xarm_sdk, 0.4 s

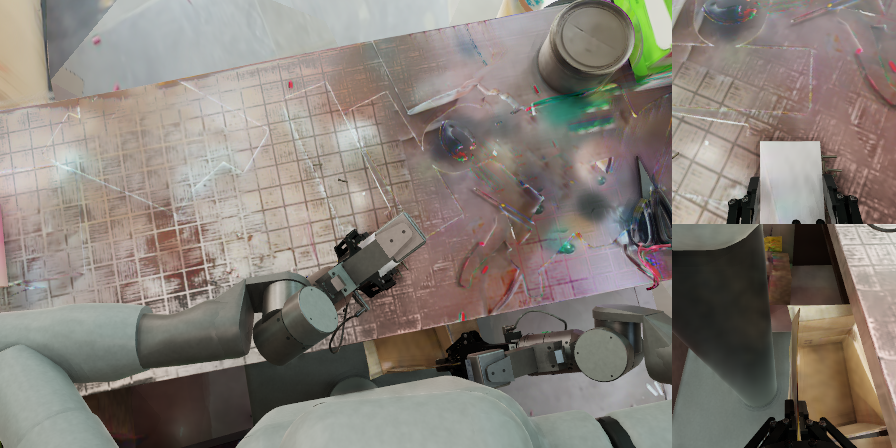R 81 -136 -53, 2 74 -67, 100 -3 0, 2. L 258 -59 16, 30 -49 -82, -89 -45 -5, 59. Camera 151 19 961, 17 -3 -98, -17 -99 0
right.set_servo_cartesian([80.5, -136.4, -53.2, -179.7, -48.2, 88.3])
right.set_gripper_position(26)
left.set_servo_cartesian([257.6, -59.1, 16.5, -176.2, -35.0, -65.3])
left.set_gripper_position(714)

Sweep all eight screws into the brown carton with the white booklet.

right.set_servo_cartesian([80.4, -136.6, -53.2, -179.7, -48.1, 88.4])
right.set_gripper_position(0)
left.set_servo_cartesian([197.0, -89.3, 15.7, -176.8, -35.0, -79.8])
left.set_gripper_position(215)
